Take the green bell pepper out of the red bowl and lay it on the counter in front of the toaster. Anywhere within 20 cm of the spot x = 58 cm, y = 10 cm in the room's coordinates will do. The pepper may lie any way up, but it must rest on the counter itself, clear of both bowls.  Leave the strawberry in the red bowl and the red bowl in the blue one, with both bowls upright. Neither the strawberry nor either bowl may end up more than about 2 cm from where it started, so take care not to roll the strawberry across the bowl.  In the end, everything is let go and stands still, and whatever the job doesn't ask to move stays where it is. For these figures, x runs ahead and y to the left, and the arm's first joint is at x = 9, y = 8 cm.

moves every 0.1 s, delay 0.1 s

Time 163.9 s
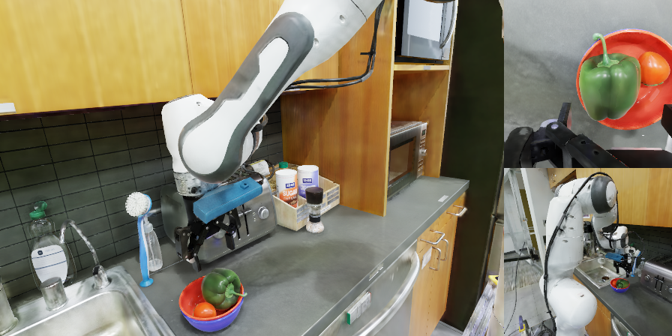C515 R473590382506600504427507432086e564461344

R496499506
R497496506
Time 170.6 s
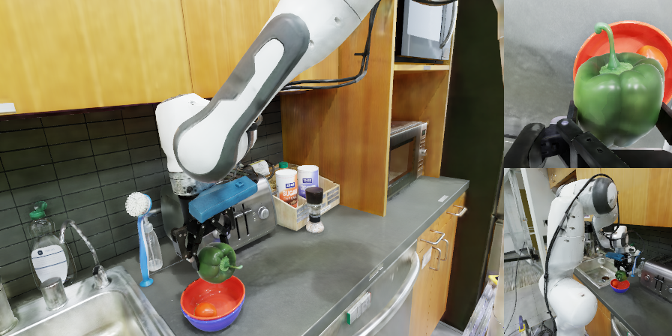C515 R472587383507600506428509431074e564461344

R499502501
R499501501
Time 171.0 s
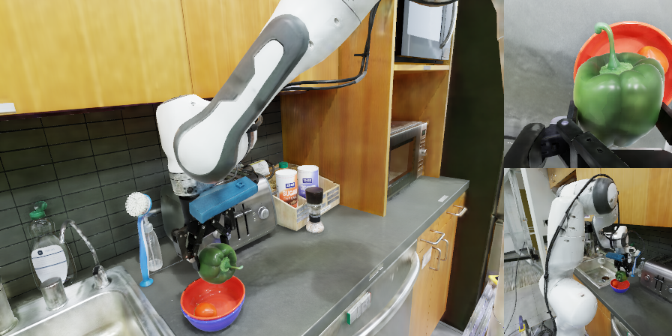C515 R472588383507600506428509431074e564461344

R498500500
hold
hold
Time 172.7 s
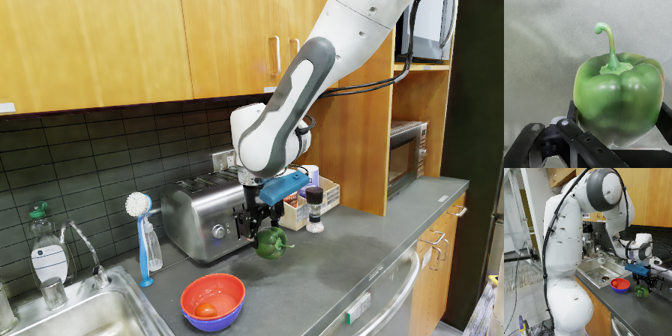C515 R506597414506600505427508432074e572460349

R515534510
R508530506
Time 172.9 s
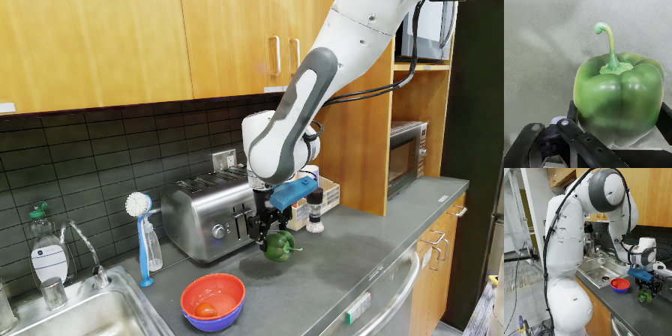C515 R509602415505600504427507432074e571461352

R503523504
R502517504
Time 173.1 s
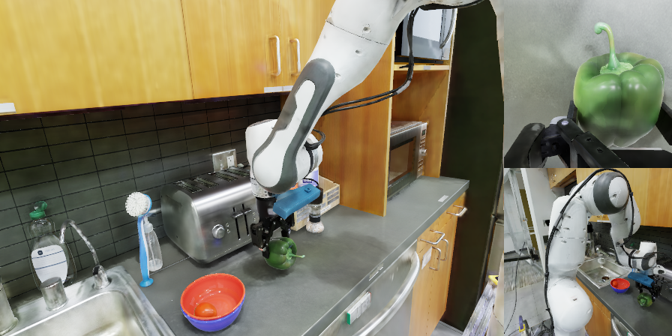C515 R509607415505600504427506432074e569462354

R502510505
R503504505
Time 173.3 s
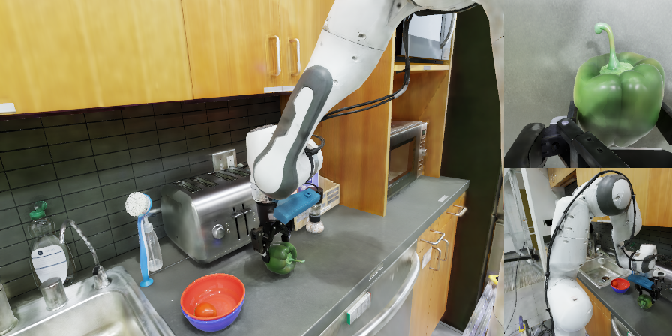C515 R509609415505600504428506431074e568463355

R503501505
R503500505
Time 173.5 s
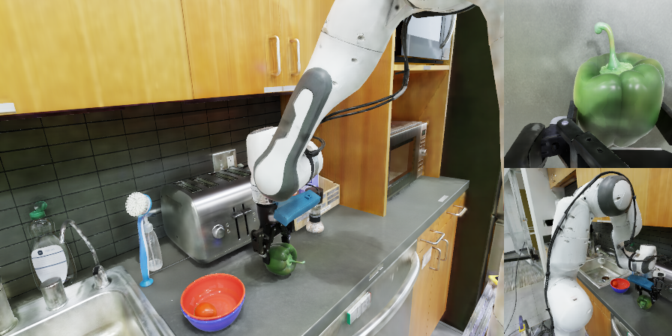C515 R509609415505600504428506431074e568463355

R503500505
R503500505
R502500504
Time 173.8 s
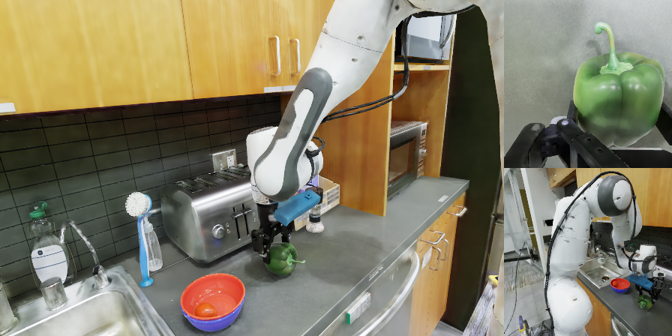C515 R509609416506600505429507430074e568463355

R500500502
hold
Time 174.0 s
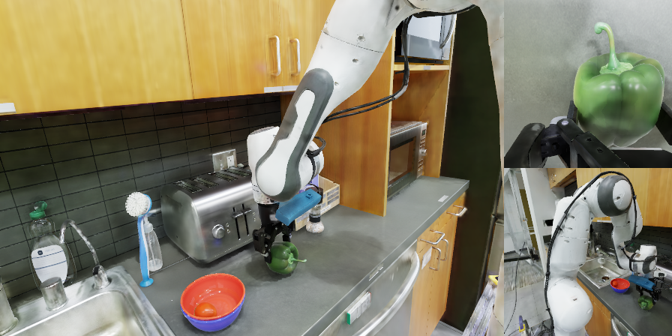C515 R510609417506600505429508430074e568463355

R498500499
R498500500
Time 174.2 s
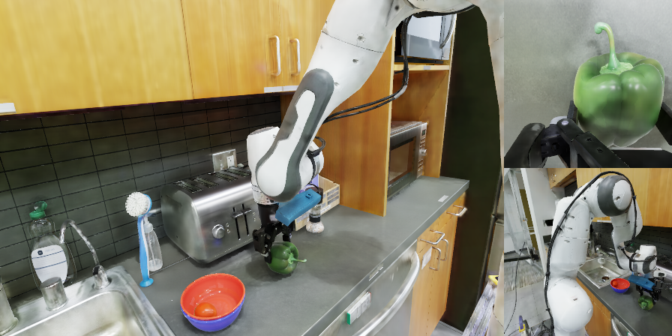C515 R510609416506600506429509430074e568463355

hold
hold
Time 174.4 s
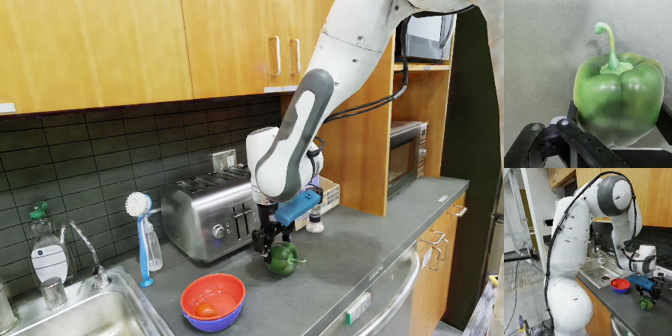C515 R510609416506600506428509431074e568463355

hold
hold
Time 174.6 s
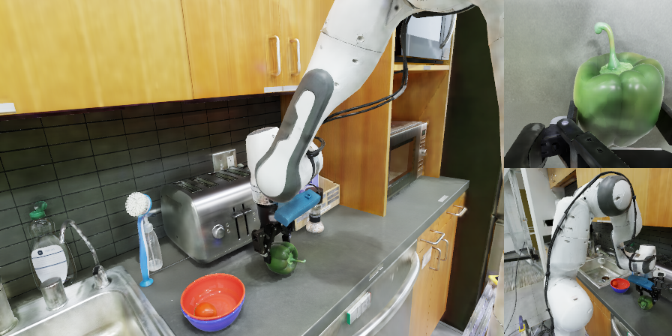C515 R509609417506600506428509431074e568463355

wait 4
R500500500500500500514
R500500500500500500512
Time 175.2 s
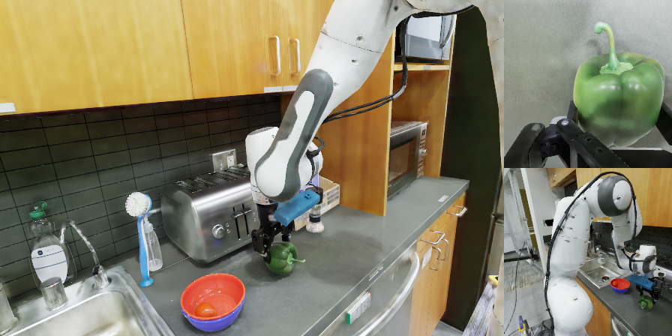C515 R509609417506600506428509431074e568463355

R500500500500500500512
R500500500500500500507
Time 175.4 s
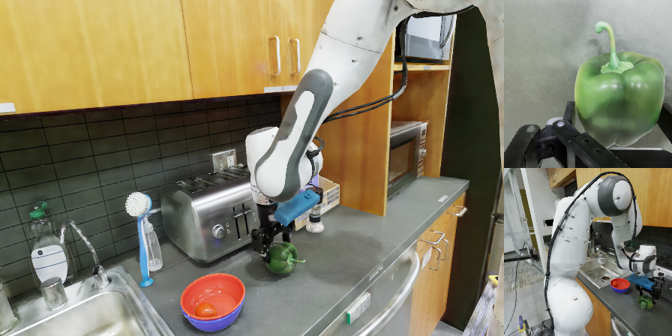C515 R509609417506600506428509431086e568463355

hold
hold
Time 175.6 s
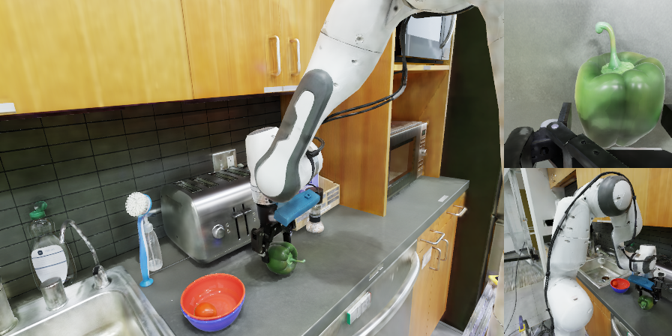C515 R509609417506600506428509431086e568463355

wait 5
R500491499
R499483498
R499467497
R499454494
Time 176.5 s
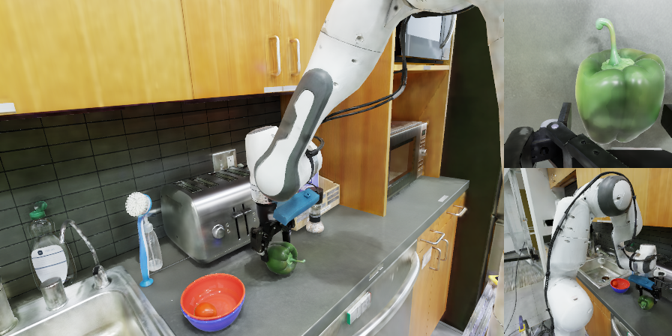C515 R509607418506600507428509431086e569463354

R499441491
R499434488
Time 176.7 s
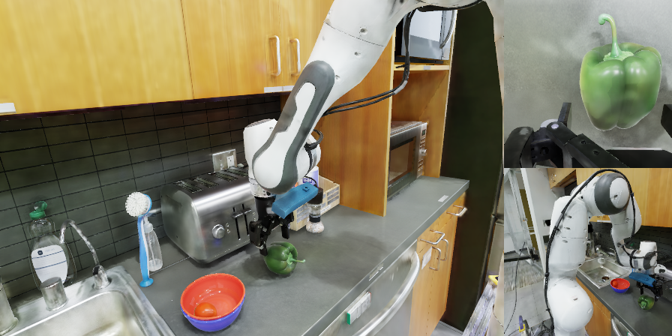C515 R508601418507599508428510431086e571461351

R499437486
R500443485
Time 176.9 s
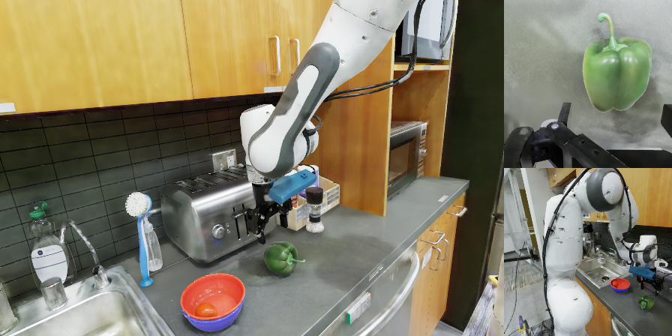C515 R507591418507599508427511432086e575459347

R501462486497498501500
R501479487497498501500
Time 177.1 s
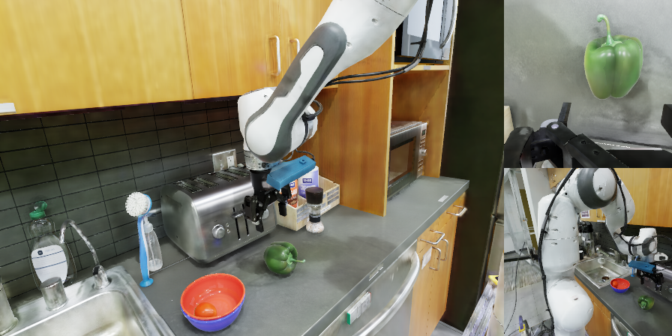C515 R507584418507599509427511433086e577457343

R502492488496497500500
R502498489496497500500
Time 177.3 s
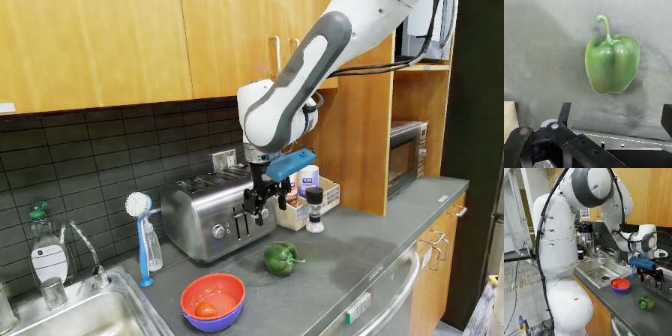C515 R507582417507599509427511433086e579457342

R501499489496497500500
R500498490496498501500
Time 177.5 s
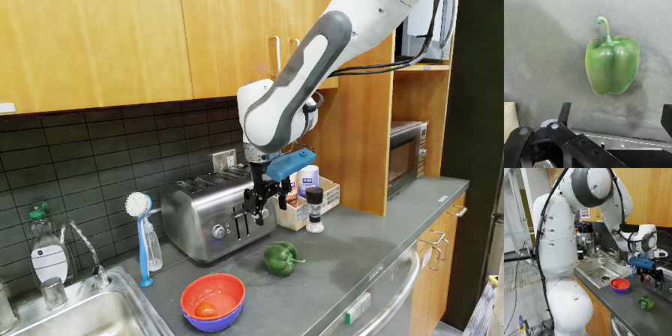C515 R508582417507599508427511432086e579457342

R500498491497498501500
R501497494
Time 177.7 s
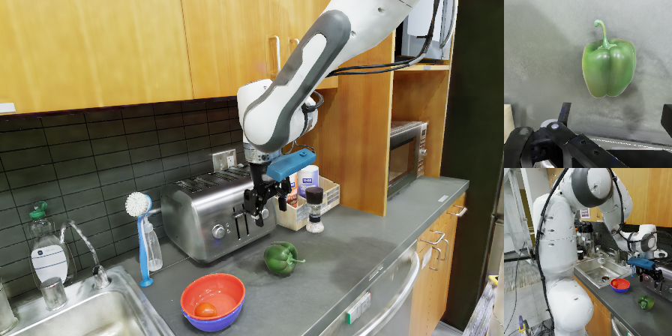C515 R507583416507600506428509431086e579457342

R502497497
R502497499
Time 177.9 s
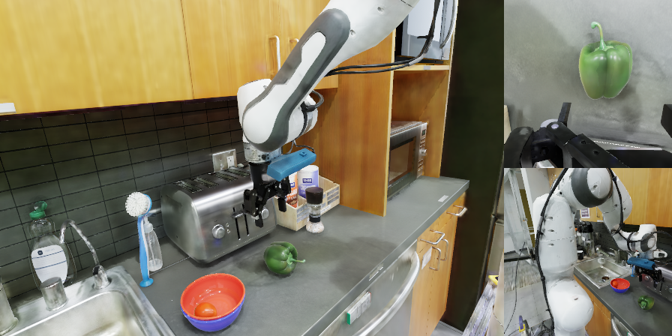C515 R507582415506600506429509431086e579456342

R502499499
R502500500
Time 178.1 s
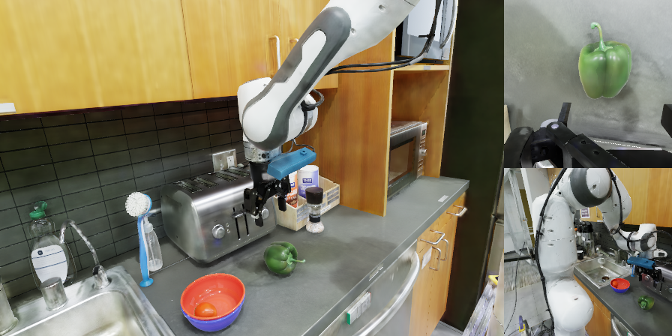C515 R507582415506600506429508430086e579456341

R502501500
hold
